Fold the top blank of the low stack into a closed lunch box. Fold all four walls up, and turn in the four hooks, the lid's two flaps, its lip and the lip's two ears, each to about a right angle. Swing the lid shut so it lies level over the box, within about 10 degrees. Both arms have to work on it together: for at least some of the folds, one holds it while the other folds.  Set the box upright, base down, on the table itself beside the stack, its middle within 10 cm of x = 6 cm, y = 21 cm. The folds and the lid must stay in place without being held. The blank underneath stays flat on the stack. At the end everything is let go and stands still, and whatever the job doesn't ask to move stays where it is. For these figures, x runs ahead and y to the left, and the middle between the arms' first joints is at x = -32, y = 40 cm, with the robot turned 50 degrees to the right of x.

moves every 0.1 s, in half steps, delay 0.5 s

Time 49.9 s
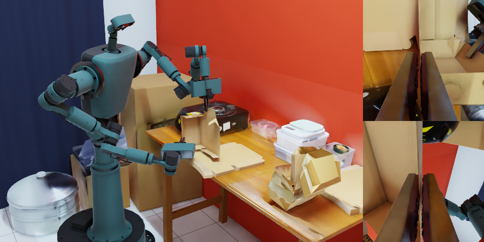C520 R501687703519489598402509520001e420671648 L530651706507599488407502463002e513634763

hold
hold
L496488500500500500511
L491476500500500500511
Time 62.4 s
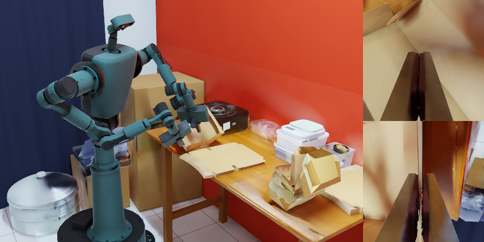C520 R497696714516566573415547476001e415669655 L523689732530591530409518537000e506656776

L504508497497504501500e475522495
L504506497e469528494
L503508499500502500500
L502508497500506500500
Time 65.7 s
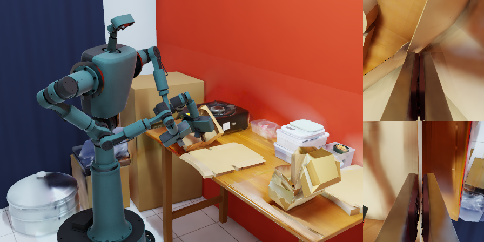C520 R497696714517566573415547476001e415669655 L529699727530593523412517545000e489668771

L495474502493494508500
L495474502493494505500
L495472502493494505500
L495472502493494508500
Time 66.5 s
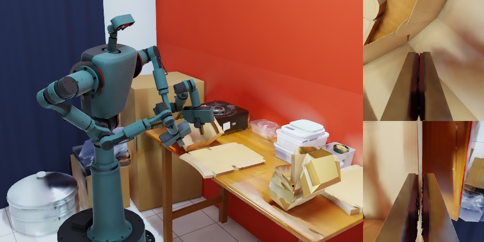C520 R497696714517566573415547476001e415669655 L526688728519597515408512536000e489666767

Re500500500 L497484501e505494496
L497482501496498503500
Re500500500 L499488502e510494503
L500484500496496503500
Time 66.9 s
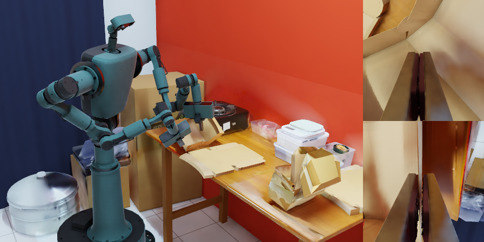C520 R497696714517566573415547476001e415669655 L525683728513599511406509532000e490664765

Re500500500 L500488500e511492501
Re500500500 L500496500e515496511
L497488501496500503500
Re500500500 L499488502e511492504
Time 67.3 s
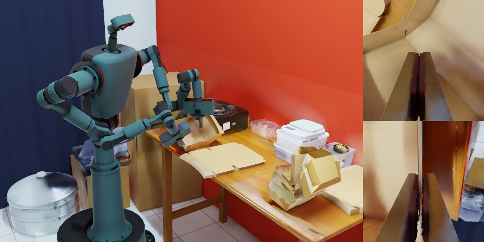C520 R497696714517566573415547476001e415669655 L525679728511599509405508530000e491663764

L499482502498496503500
Re500500500 L499488502e512490502
L499486502496498503500
L499490502
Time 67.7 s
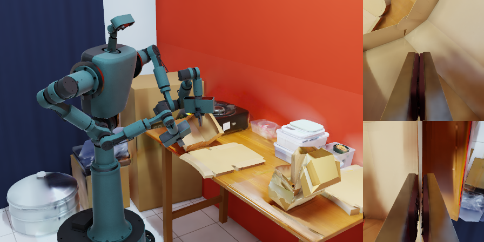C520 R497696714517566573415547476001e415669655 L524678728509599507405507529000e493661765

L501496498
hold
hold
Le521494521
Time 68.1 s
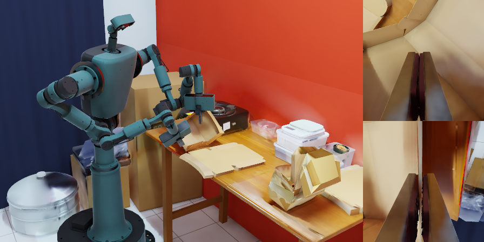C520 R497696714517566573415547476001e415669655 L524675728507600505404505527000e495660765

Le542486540
Le548480545
Le551474549
Le556468552
L499500506e561460559
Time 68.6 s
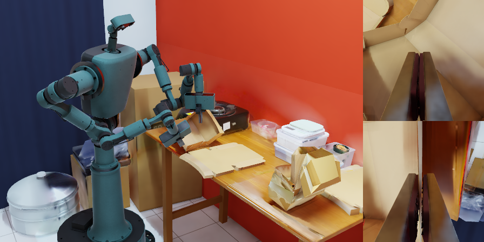C520 R497696714517566573415547476001e415669655 L524674728506600505404505526000e497659767

L496502507e559454558
L496502507e561446559
L493502508e559440558
L492504509e556436556
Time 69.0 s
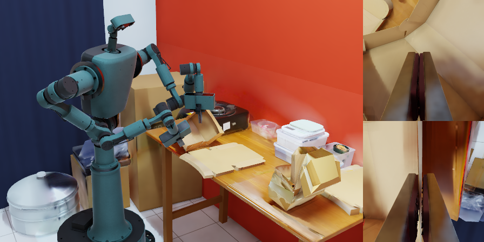C520 R497696714517566573415548476001e415669655 L524674728507600504404506527000e506654775

L495504509e554430555
L495502509e550426551
L495504509e546420549
L495504509e536434538
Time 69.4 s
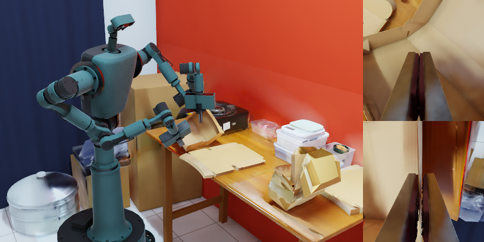C520 R497696714517566573415548476001e415669655 L524674727508600504404506528000e514647782

L498502508
L497504505
L496504503
L498502503
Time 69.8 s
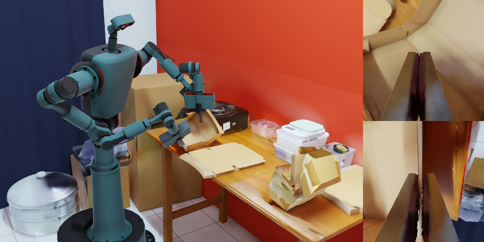C520 R497696714517566573415548476001e415669655 L524674728508600504404506528000e521638788

hold
hold
hold
hold
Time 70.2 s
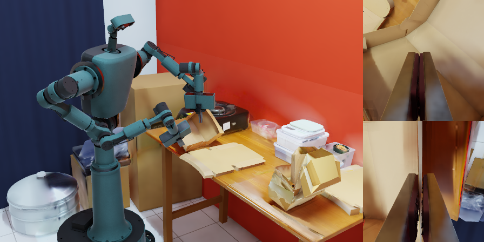C520 R497696714517566573415548476001e415669655 L524674728507600505404505527000e523634791

hold
hold
L498490503498498503500
L496478507495496504500
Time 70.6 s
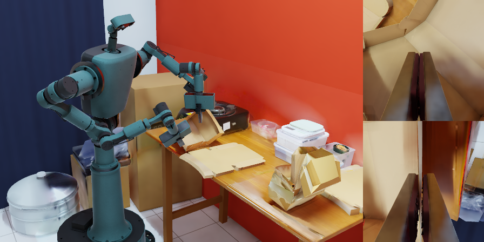C520 R497696714517566573415548476001e415669655 L524674728507600505404505527000e524632792

L497474510495496504500e490526494
L496474511495498504500e483536486
L494476510495498504500
L496476507495496504500
L497474510495496504500e489520487
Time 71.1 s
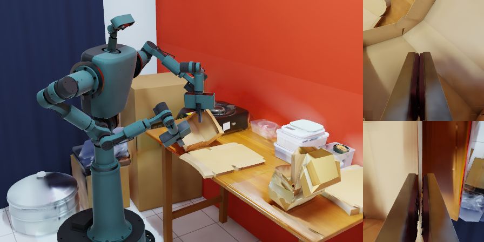C520 R497696714517566573415548476001e415669655 L523672729504600503403504525000e524633792

L498480508e484526480
L494484510497498505514
L494482515494496506505
L495480518494496506500
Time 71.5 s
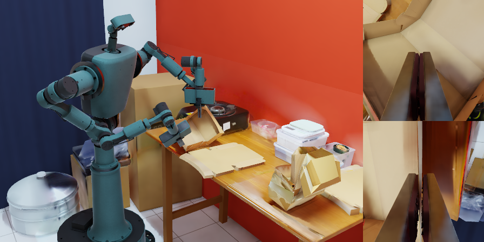C520 R497696714517566573415548476001e415669655 L522667731501600500403501523000e522636791

L495480518494496506500e495510502
L495480518495496504500e495510502
L495482518494496506500
L496480519494496506500
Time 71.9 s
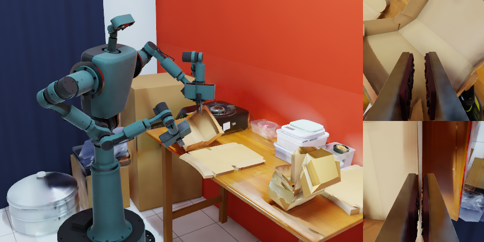C520 R497696714517566573415548476001e415669655 L521661734497600496402498520004e521639791

L497484514495496504500
L494490515495496504513
L493492521494494506513
L493492526494494506500
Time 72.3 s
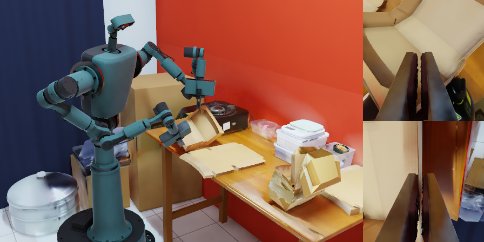C520 R497696714517566573415548476001e415669655 L520658737494600492402495518002e521640792

L493492526494496506500
L493490526493496508500
L493490526493494508500
L494494519495494504500e502498533
